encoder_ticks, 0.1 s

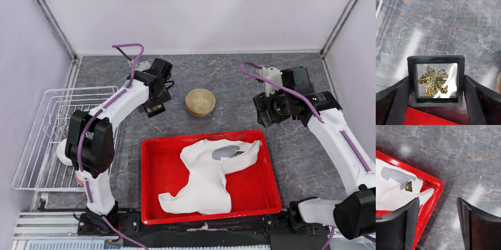R joints 13 74 69 -49 -9 -13, 299 -212 199, 52 30 -80, 50 -87 0, 56. L joints -24 109 88 -46 -26 -47, 410 174 111, 49 26 -83, 46 -89 -1, 69. Camera -152 15 957, 48 3 -87, 0 -100 -3
2196,2894,2834,1488,1940,1898,56,1775,3294,3052,1520,1748,1515,69

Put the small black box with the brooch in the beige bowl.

2196,2894,2834,1488,1940,1898,57,1731,3319,3125,1524,1794,1622,28
